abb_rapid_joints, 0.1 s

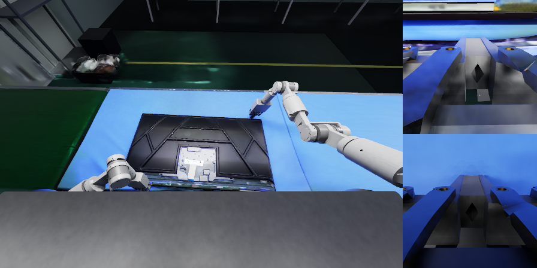R joints 141 -78 -73 -32 4 71 1, 755 -383 21, 22 2 -97, -6 -100 -4, 0. L joints 94 93 -51 -113 -7 108 -55, 230 304 26, -14 0 -99, -7 -100 1, 0. Torso joints 65. Base. Camera 108 -1 841, 51 0 -86, 0 -100 0
T_ROB_R: MoveAbsJ [140.8,-78.0,-72.6,-32.3,4.5,71.3,1.1], vmax, fine, tool0;
T_ROB_R: g_MoveTo 0.0;
T_ROB_L: MoveAbsJ [93.6,92.7,-50.6,-112.5,-7.2,108.4,-54.8], vmax, fine, tool0;
T_ROB_L: g_MoveTo 0.0;
Set_torso [65.5];
Set_base [0.0,0.0,0.0];

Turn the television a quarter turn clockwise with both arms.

T_ROB_L: MoveAbsJ [93.8,93.0,-50.9,-112.0,-6.9,108.0,-54.5], vmax, fine, tool0;
